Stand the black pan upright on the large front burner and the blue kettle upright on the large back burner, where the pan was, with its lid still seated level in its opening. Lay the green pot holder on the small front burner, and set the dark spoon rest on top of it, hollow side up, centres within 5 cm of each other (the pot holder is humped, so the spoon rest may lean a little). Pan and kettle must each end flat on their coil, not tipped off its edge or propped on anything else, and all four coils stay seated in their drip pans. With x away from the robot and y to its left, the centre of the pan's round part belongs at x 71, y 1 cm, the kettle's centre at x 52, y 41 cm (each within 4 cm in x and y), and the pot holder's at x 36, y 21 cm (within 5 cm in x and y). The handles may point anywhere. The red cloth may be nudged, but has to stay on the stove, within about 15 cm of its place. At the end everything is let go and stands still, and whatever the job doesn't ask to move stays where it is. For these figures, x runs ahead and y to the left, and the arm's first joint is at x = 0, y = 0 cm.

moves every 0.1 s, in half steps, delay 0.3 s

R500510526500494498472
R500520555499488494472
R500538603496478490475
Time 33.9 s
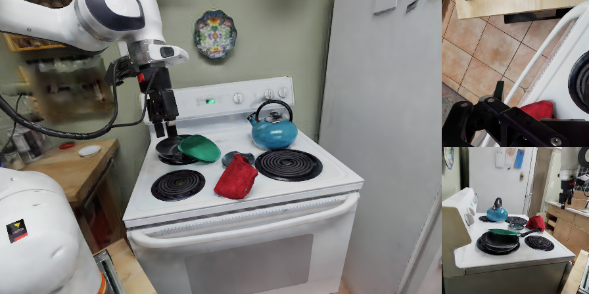C525 R464553374509595471444528578088e391483296

R499550638496470486485
R497558664493462483494
R493562677493456479500
R484564685490450477500
R476564686490444475500
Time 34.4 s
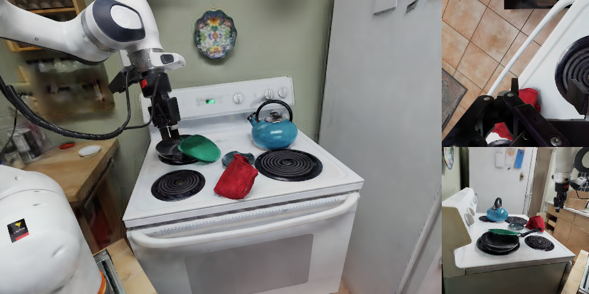C525 R463560391520594474435533569060e396481303

R466564687492438475500
R456566687492434473500
R445566683491430471500
R437568682491426471500
R430568675493426471500
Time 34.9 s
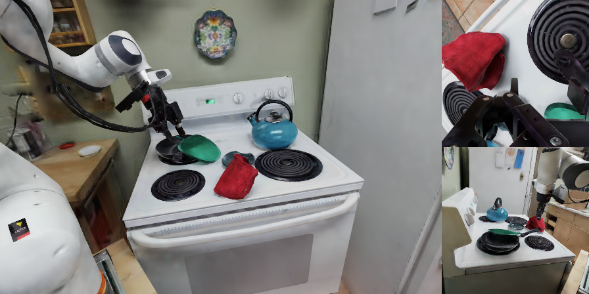C525 R459570420543588480423548542060e409477320

R427566667494426473500
R438556635495440479500
R450546607495454483500
R472526567496474490500
R490508538499488494500
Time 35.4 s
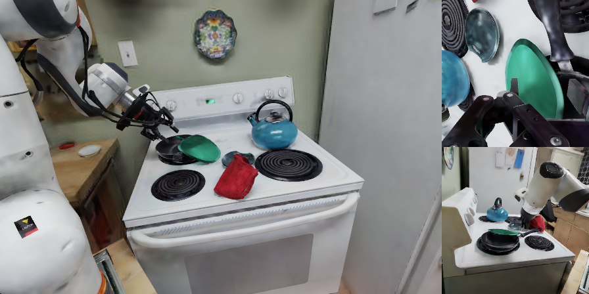C525 R446583452567574506426568496060e425480342

R501496518
R505488509
R505488505
R505490503
R504492501
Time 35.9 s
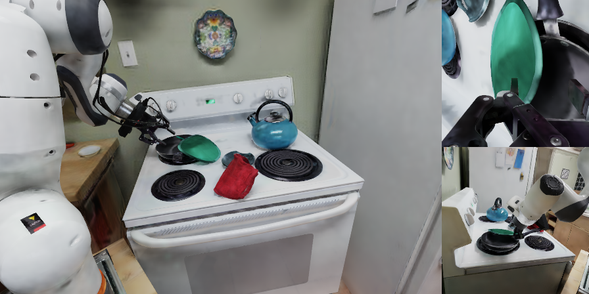C525 R442587460568572513429569487060e430484350

R502496500
hold
hold
hold
hold
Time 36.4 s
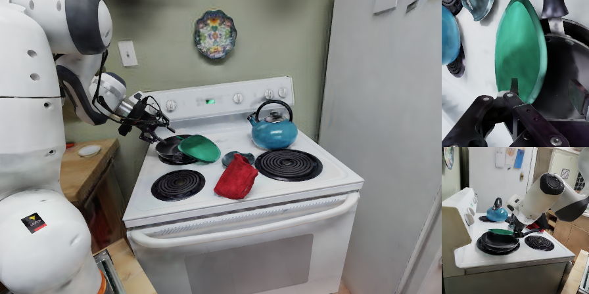C525 R442586461569571513430570487060e430484350

R517516507498504500500
R532532513498508500500
R545548517500510500500
R551562518500510502500
R549562517500508502500
R543556514
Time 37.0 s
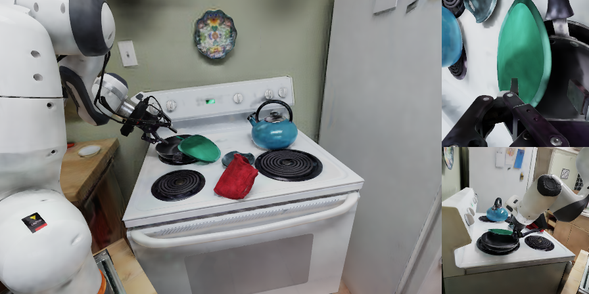C525 R446588461571570511431571488060e432485353

R526540512
R514528510
R503514508
R499508506
R497504505505500503460
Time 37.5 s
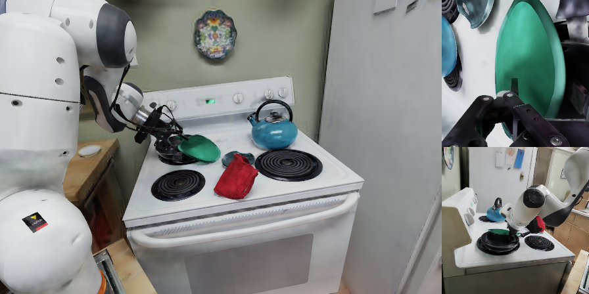C525 R454597463571570508431571489060e437489358

R497502505505500503460
R497504505505500503460
R497504505505500503460
R497504505505498503462
R498502502502498502471
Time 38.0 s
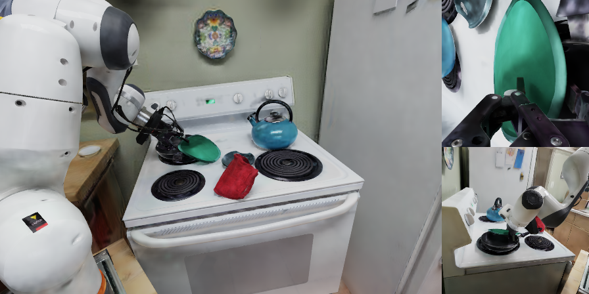C525 R455598463571570508431571490038e438490359

R500502498502500502479
R499508496500500502481
R497510496500500502482
R497510494500500502483
R499484494500500500490
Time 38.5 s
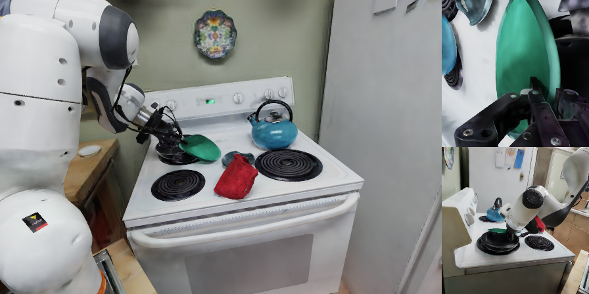C525 R455597464571570509431572491017e437490358

R499460494499500496490
R501428494501500492490
R501404494500500488490
R498390490498500484486
R494384487496500484489
R487396484494500487493
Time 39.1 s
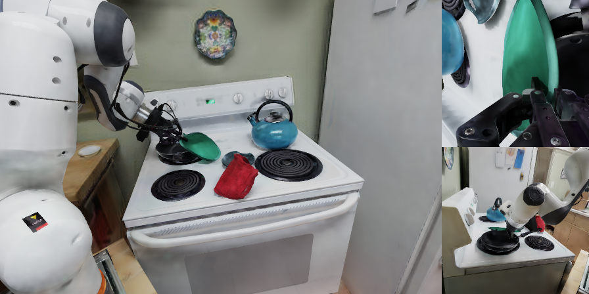C525 R456592465573568511433573493012e436488357

R489408481494502489500
R497432480493504491500
R499454482491504493500
R501472482491504495497
R499480482491504497497
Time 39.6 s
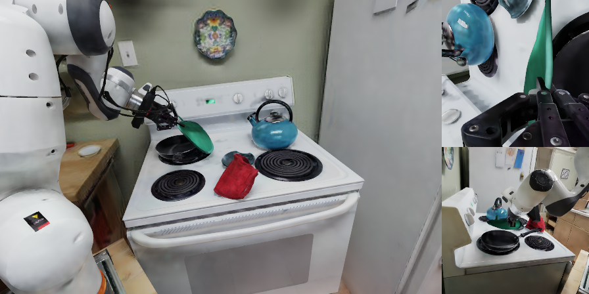C525 R456575466578562514439579494003e431484351

R500482484491504497497
R500482484491504497498
R498482486494502499498
R497486492
R499490494
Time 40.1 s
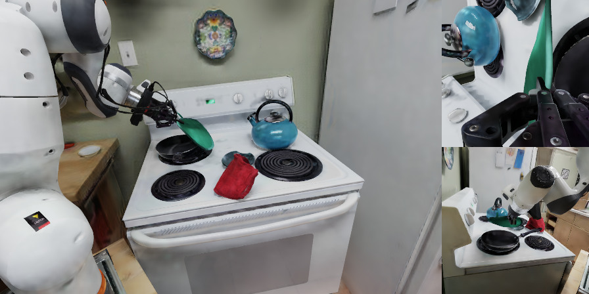C525 R456573465579560513440580494002e430484350

R502496498
hold
R504504499
R504504499
R502504500
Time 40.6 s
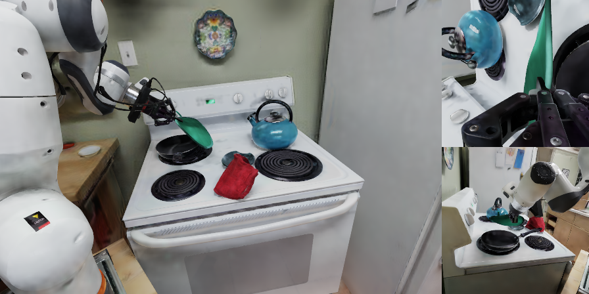C525 R456570464579560511440580492002e429483349

hold
hold
R498504500
R498504500
R500504500
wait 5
R476494490499498496498
R452486475499498492498
R418474452498498486498
R394460431497500480498
R380450416498502476498
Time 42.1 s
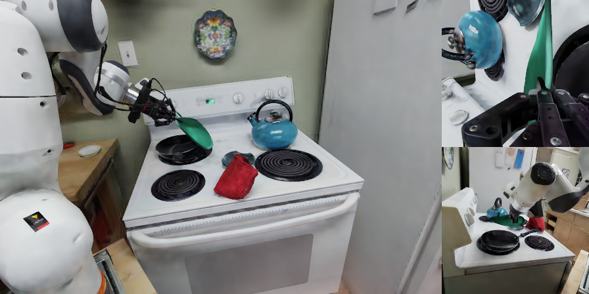C525 R455571463579560511440580491002e429483349

R376446408500502474498
R382450403502502473498
R388456402502500475498
R391466400500500476498
R395472399501500478498
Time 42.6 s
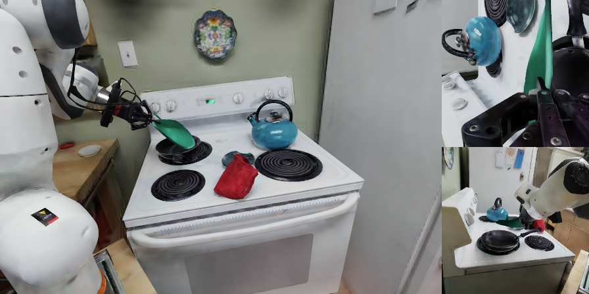C525 R433567453584553511448585486002e422481346

R401486394501500478498
R406498389501498478498
R424522388503498477498
R441540392503498477498
R472564399505498479498
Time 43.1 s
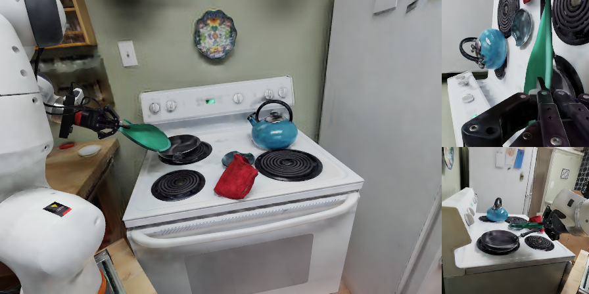C525 R411564434590542512460590483002e415480342

R494578408505500481498
R522584420507500481498
R538582429507498481498
R552570443507498481498
R561558460509496478498
